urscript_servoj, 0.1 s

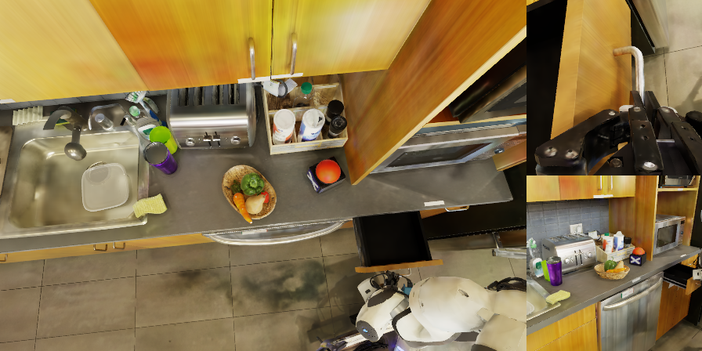R joints 6 18 19 -168 -87 127 47, 221 -38 -98, 21 -70 -68, -86 20 -47, 9. Camera 435 425 1095, 28 -9 -96, -33 -95 -1
servoj([0.1064, 0.3087, 0.3230, -2.9382, -1.5152, 2.2180, 0.8233])
rq_move(229)

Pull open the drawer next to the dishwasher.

servoj([0.1071, 0.3081, 0.3243, -2.9416, -1.5123, 2.2188, 0.8240])
rq_move(255)
